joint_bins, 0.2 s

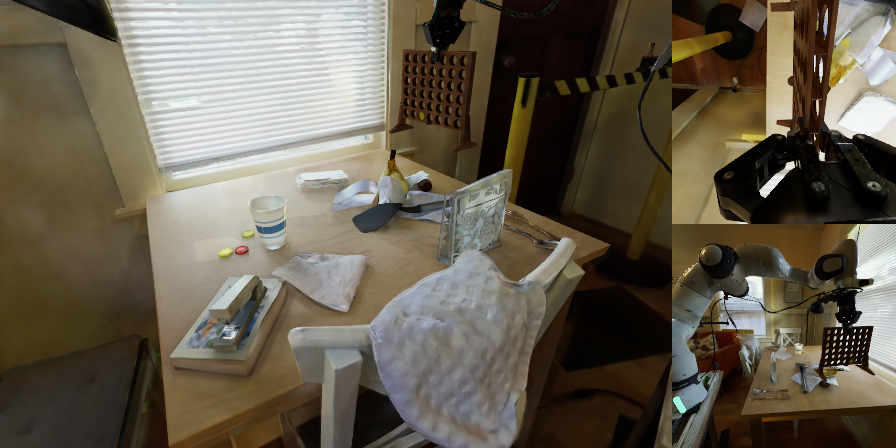R joints 3 34 -31 -68 18 109 -9, 729 -226 366, 18 -6 -98, 26 96 -1, 15. Camera 167 734 441, 64 -61 -47, -71 -70 -6

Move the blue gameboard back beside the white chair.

137 121 130 118 125 131 122 0
